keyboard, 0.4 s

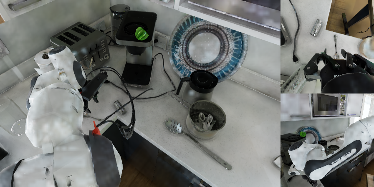R -240 746 515, 18 98 -5, -42 3 -91, 64. Camera 823, 0 78 63, 100 0 0

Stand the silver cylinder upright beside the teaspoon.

> d41 r5 w27 e13 l6 x1
